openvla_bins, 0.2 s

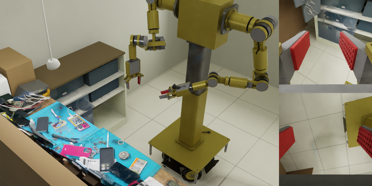R -41 -45 2201, 1 82 57, 81 -34 48, 83. L 151 12 2156, -88 23 42, 24 -56 80, 44. Base. Camera 1283, 0 -83 -56

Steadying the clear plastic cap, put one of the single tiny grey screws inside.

128 128 128 128 128 128 255 128 128 128 128 128 128 141 136 129 129
